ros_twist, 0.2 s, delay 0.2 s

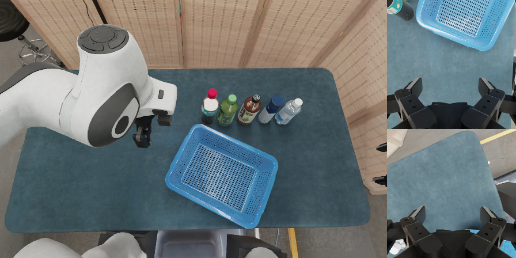R 336 -477 298, 0 0 -100, -95 30 0, 85. L 380 151 296, -2 -2 -100, -100 -1 2, 85. Camera 178 14 850, 36 3 -93, 10 -100 1

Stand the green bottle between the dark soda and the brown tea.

right_twist: {linear: {x: 0.000, y: 0.000, z: 0.000}, angular: {x: 0.00, y: 0.00, z: 0.00}}
right_gripper: {position: 0.085}
left_twist: {linear: {x: -0.030, y: 0.047, z: 0.001}, angular: {x: -0.01, y: -0.01, z: -0.02}}
left_gripper: {position: 0.085}
